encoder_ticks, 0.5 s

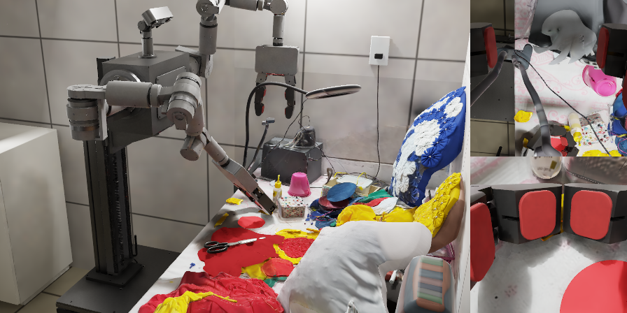R joints -1 102 122 92 9 -34 -56, 433 86 6, 42 47 -78, 75 -66 1, 1. L joints -79 108 -79 90 -21 83 -84, 354 436 289, -1 -3 -100, 100 3 -1, 106. Camera 939 -1679 890, -32 88 -34, 94 34 0
2031,3207,3432,3097,2151,1658,1408,1,1153,3274,1147,3077,1808,2992,1094,106

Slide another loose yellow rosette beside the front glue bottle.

2009,3216,3458,3105,2167,1645,1350,0,1153,3274,1147,3077,1808,2992,1094,106
